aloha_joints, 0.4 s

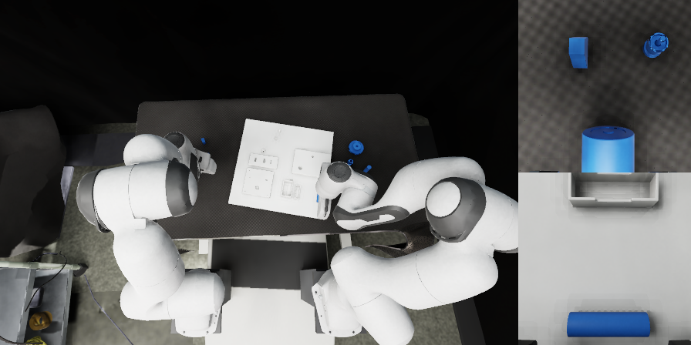R joints -60 30 49 -155 -80 157 28, 340 -211 41, 0 -1 -100, 99 -17 0, 70. L joints 3 23 2 -145 -5 169 65, 449 297 43, 2 0 -100, -18 -98 0, 47. Camera 48 29 1173, 32 0 -95, 0 -100 0
[0.055, 0.408, 0.033, -2.532, -0.091, 2.956, 1.142, 0.60, -1.045, 0.516, 0.854, -2.706, -1.392, 2.740, 0.497, 0.89]

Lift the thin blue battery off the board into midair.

[0.046, 0.342, 0.044, -2.559, -0.083, 2.898, 1.134, 0.60, -1.000, 0.586, 0.802, -2.666, -1.464, 2.731, 0.553, 0.92]
